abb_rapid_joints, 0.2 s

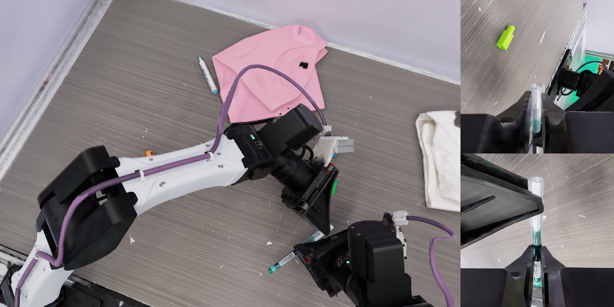R joints 28 72 45 -30 -5 68, 244 -117 95, 43 33 -84, -50 -69 -53, 8. L joints -40 131 99 -18 51 -38, 300 -139 90, -20 -86 -48, -26 -43 87, 11. Camera 148 -16 740, 32 12 -94, 34 -94 -1
T_ROB_R: MoveAbsJ [28.4,72.4,44.8,-30.1,-4.6,68.4], vmax, fine, tool0;
T_ROB_R: g_MoveTo 8.5;
T_ROB_L: MoveAbsJ [-40.0,130.9,98.7,-18.0,51.1,-37.7], vmax, fine, tool0;
T_ROB_L: g_MoveTo 11.0;

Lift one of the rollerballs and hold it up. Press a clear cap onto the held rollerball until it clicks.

T_ROB_R: MoveAbsJ [28.2,72.6,44.7,-30.4,-6.2,67.7], vmax, fine, tool0;
T_ROB_R: g_MoveTo 0.0;
T_ROB_L: MoveAbsJ [-40.0,130.6,98.0,-16.9,49.9,-38.4], vmax, fine, tool0;
T_ROB_L: g_MoveTo 0.0;
